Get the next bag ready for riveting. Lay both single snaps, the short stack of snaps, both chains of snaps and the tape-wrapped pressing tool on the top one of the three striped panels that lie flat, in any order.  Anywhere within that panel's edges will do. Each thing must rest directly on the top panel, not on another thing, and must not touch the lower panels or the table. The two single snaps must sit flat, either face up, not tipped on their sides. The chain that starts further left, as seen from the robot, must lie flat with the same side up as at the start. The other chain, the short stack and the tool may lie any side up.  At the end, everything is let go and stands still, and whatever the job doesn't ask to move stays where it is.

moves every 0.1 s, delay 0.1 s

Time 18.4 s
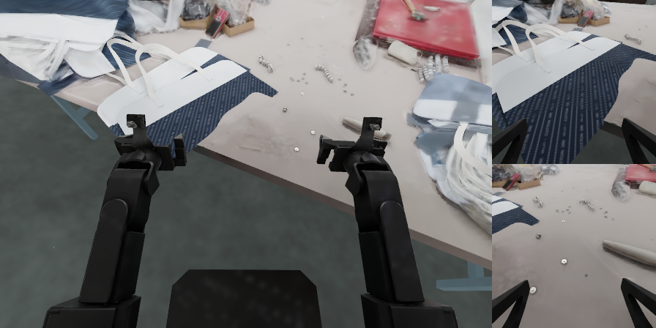C560 R565613337500538592600501499099e575609217 L451613337502537593600499498100e438609217

B520506503
B520506502
B520507502
B520507502
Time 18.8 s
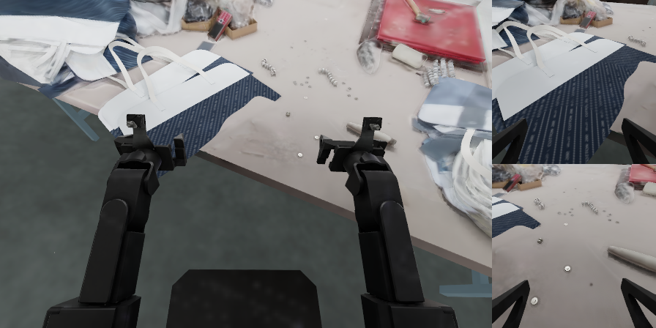C559 R560612334500538592600501499099e569608214 L446612334502537593600499498100e433608214

B520507503
B520506503
B520506503
B519506503
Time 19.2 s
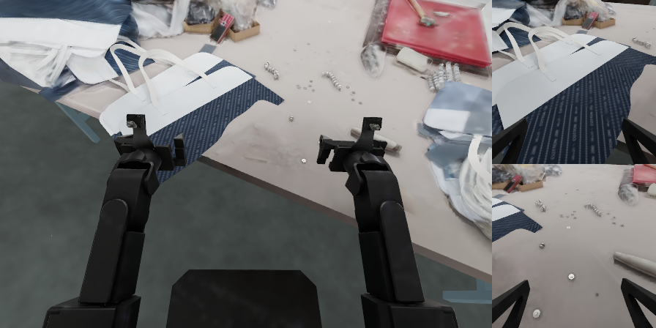C560 R562617338501538592600501499099e571613218 L448617339502537593600499498100e435613218

B519506502
B519506502
B520506503
B520506503
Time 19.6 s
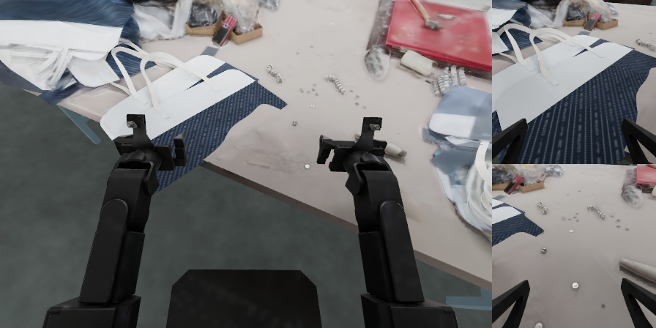C559 R565610339500538592600501499099e575606219 L451610339502537593600499499100e439606218

B520506503
B520506503
B520506502
B520506502
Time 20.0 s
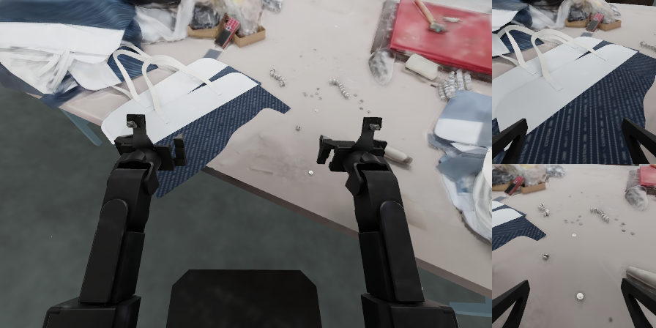C559 R564612334501538592600501499099e574608214 L450612334502537593600499498100e437608214

B520506503
B520506503
B520506503
B520506503
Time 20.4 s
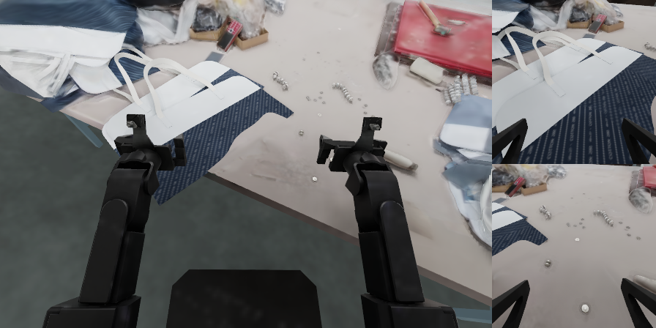C560 R564613338500538592600501499099e574609217 L450613337502537593600499498100e438609217

B520507502
B520507502
B520507503
B520506503
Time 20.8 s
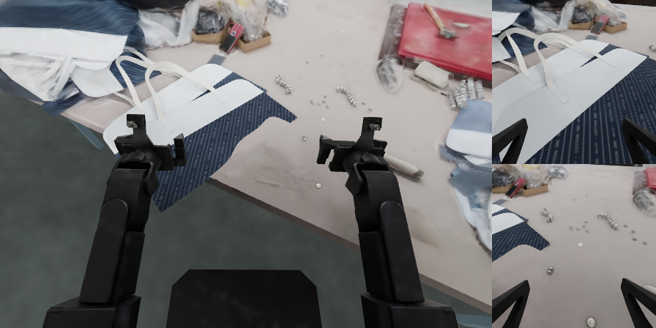C559 R563611336500538592600501500099e573607216 L449611335501537593600499499100e437607214

B520506503
B520506502
B520506502
B520506503
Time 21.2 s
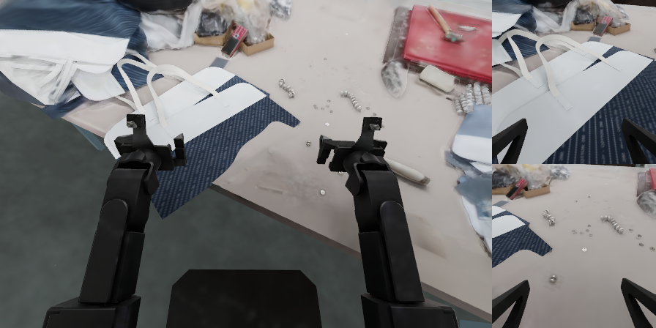C559 R565611340501538592600501499099e574607220 L451611340502537593600499498100e438607220

B520506503
B520506503
B520506503
B520506502
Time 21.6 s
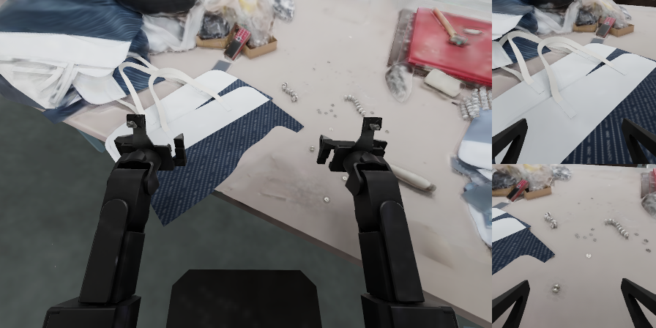C559 R563610338501538592600501499099e572607218 L449610339502537593600499498100e436607218

B520506502
B520506503
B520506503
B519506503
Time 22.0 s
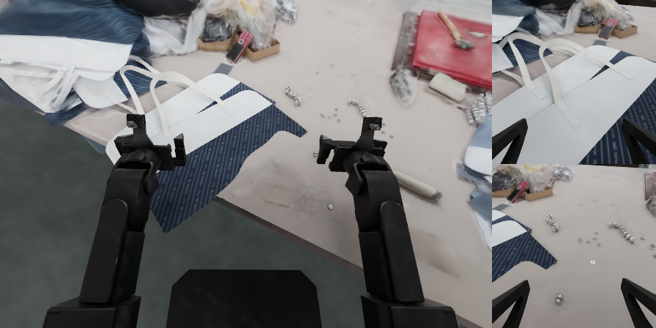C560 R566608341500538592600501499099e576604221 L453608341502537593600499498100e440604221

B519506503
B519506502
B520506502
B520506502
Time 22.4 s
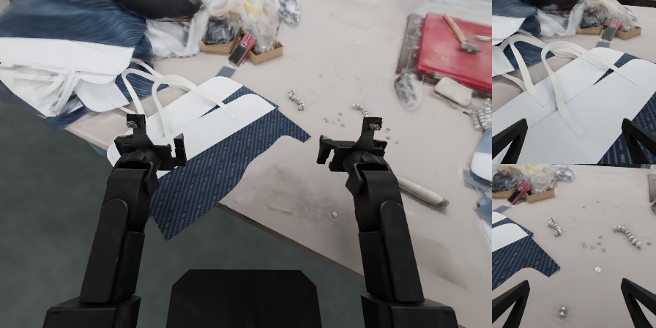C560 R565612337501538592600501498099e573609217 L451612338502537593600499498100e437609217

B520506503
B520506503
B520506503
B520506503
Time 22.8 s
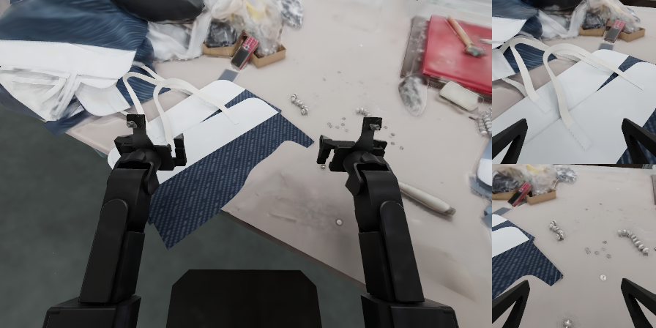C560 R562610334500538592600501500099e572606214 L448610333501537593600499499100e436606213

B520506503
B520507502
B520507502
B520506502
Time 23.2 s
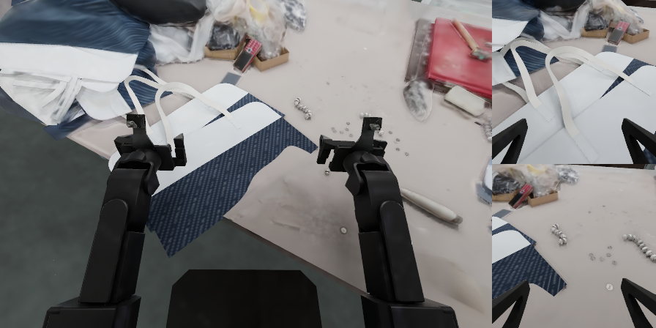C559 R563612339500538592600501500099e574609219 L450612338501537593600499499100e438608217

B520506503
B520506503
B520506503
B520506503
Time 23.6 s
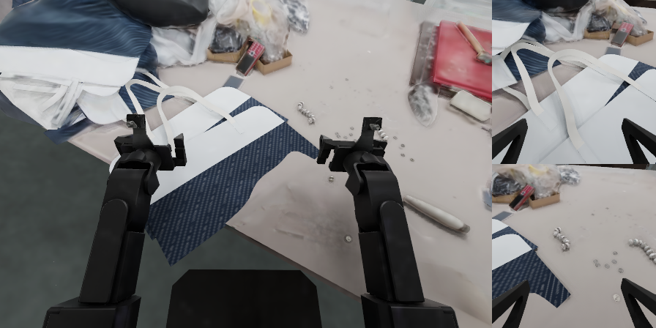C559 R564610339500538592600501500099e574607219 L450611338501537593600499499100e438607218

B520506503
B520506503
B520506502
B520506502
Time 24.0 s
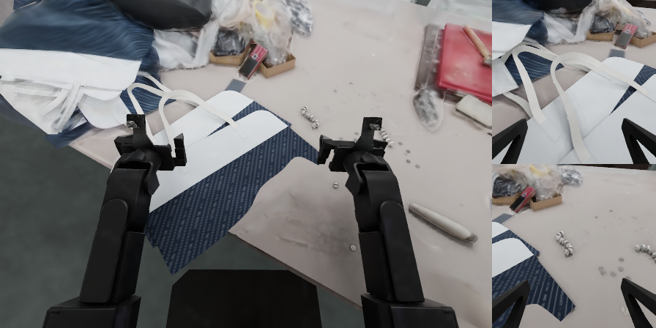C559 R560611341500538592600501499099e569607221 L446611341502537593600499498100e433607220

B520506503
B520506503
B520506502
B520506502
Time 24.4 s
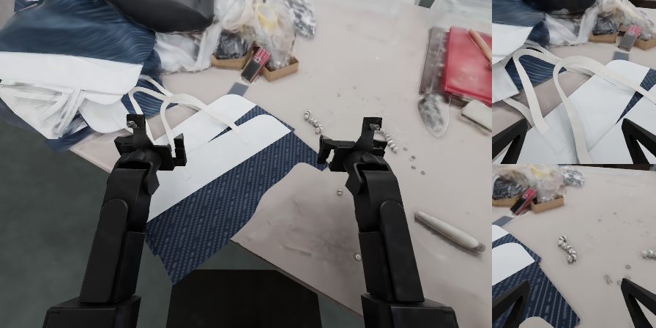C560 R563611337501538592600501499099e572607217 L449611338502537593600499498100e436607217

B520506503
B520506503
B520506503
B520506503
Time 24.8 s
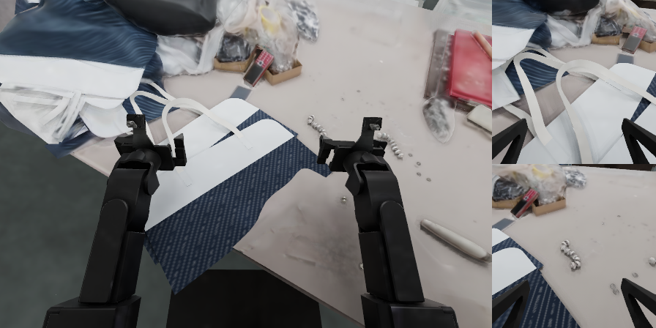C560 R562613339499538592600501500099e573609219 L448613337501537593600499499100e437609217

B520506503
B520506502
B515505502
B510504501
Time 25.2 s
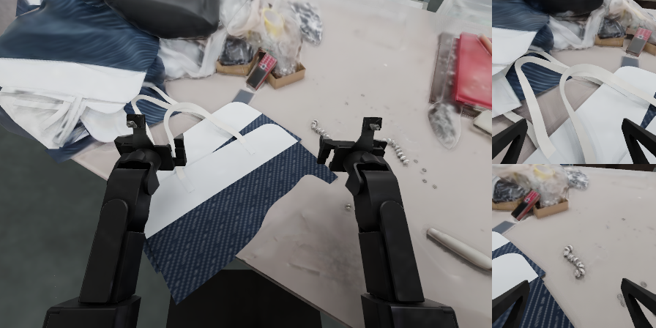C559 R565611338500538592600501499099e575608218 L451611338502537593600499498100e438608217

B506503501
hold
hold
hold
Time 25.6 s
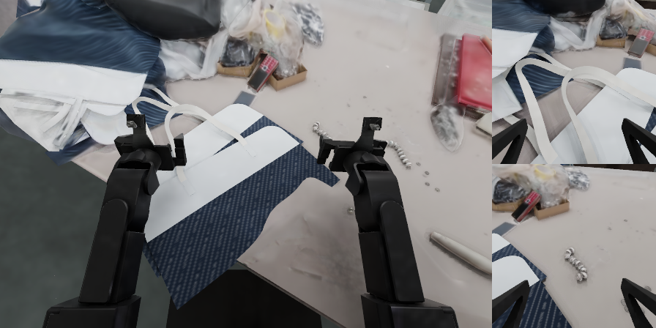C560 R563612336500538592600501499099e574609216 L449613336502537593600499498100e436609216

hold
R506500494495496497470
R511500488490492495470
R528493478488490492483
R539490469486489490500
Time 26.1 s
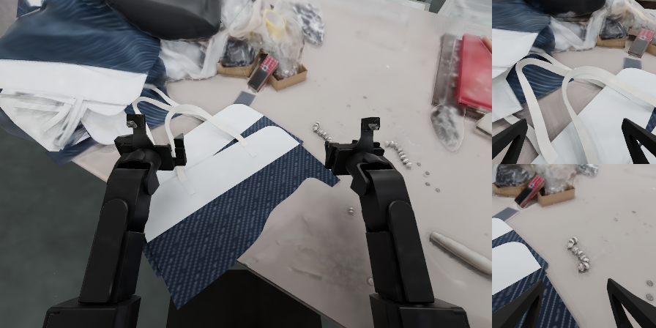C560 R568615330492554584599497512067e586604213 L449613336502537593600499498100e436609216

R548491459484487488500
R551492453482485488500
R556492450481485486500
R556493451480484486500
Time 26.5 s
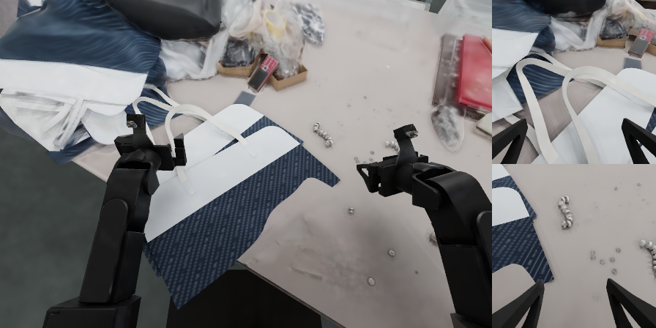C560 R586614310484577561593491536067e610588206 L449613336502537593600499498100e436609216

R554496451480484486500
R557499451479484486500
R555505449478485488500
R559508450478486486500
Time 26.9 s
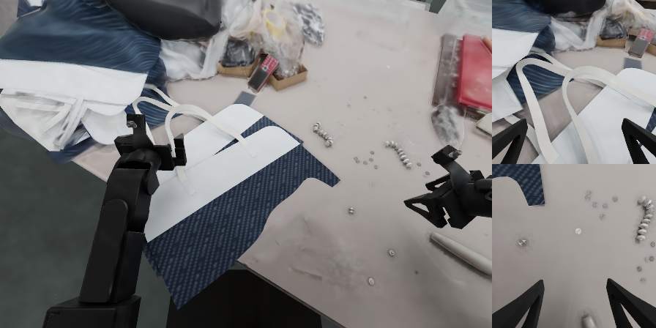C560 R604614292486592536580489559067e629567200 L449613336502537593600499498100e436609216

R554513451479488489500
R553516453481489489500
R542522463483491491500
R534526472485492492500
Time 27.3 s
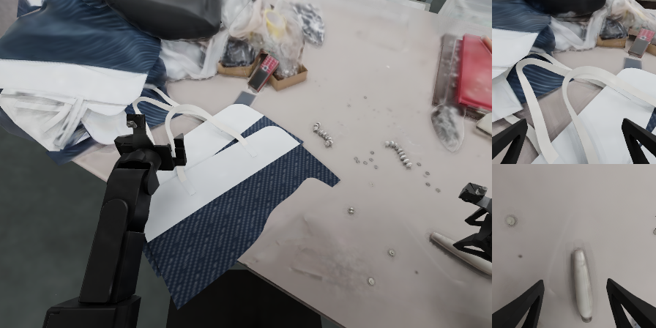C560 R624622272497600506565498576067e638549199 L449613336502537593600499498100e436609216

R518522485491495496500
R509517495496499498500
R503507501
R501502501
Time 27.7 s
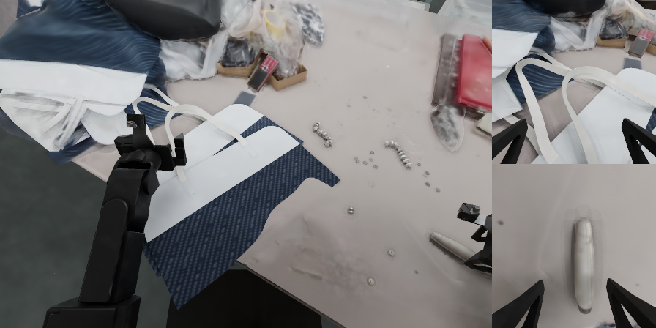C560 R628627269500600500563500577067e639547201 L449613336502537593600499498100e436609216

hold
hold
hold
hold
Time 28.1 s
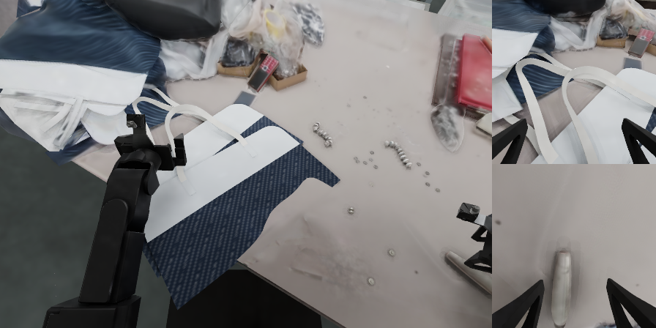C560 R628627269500600500563500577067e639548202 L449613336502537593600499498100e436609216

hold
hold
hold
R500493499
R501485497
